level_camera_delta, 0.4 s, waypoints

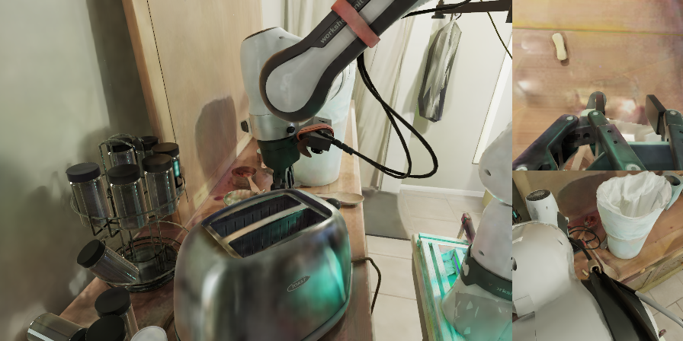R 59 365 566, 16 99 -5, -21 -1 -98, 44. Camera 426, -1 43 90, 100 2 0

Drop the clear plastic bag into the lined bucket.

R423507498499513496499
